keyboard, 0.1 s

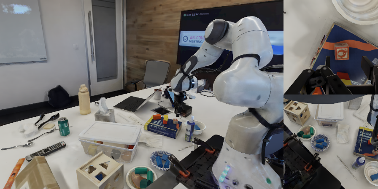R 285 545 1073, 0 100 0, 3 0 -100, 55. Camera 667, 1 35 94, 100 -4 0

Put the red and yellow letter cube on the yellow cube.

> r1
